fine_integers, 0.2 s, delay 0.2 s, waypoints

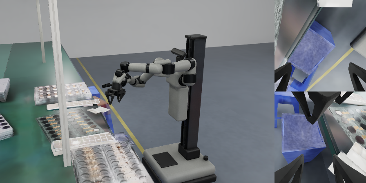R 551 51 97, 38 81 -45, 92 -27 30, 45. L 590 147 122, 15 4 -99, -82 -55 -15, 89. Base. Camera 1068 1843 835, -33 -88 -34, -94 35 0
55149,5086,9706,-17613,-15939,-13506,4452,58996,14742,12210,-26697,14249,-1712,8907,0,0,0

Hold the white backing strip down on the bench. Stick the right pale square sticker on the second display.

55193,5044,9670,-17759,-15893,-13489,4406,59006,14736,12274,-26747,14317,-1652,8907,2475,-1690,-16
